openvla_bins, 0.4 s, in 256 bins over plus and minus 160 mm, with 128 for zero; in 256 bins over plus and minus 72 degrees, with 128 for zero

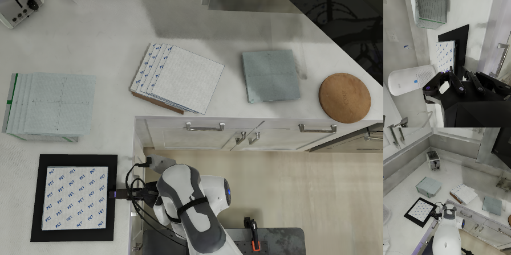R -221 199 915, -91 10 40, 41 22 89, 30. Camera 990, 6 -23 -97

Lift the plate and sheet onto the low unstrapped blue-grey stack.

128 128 128 128 128 128 89
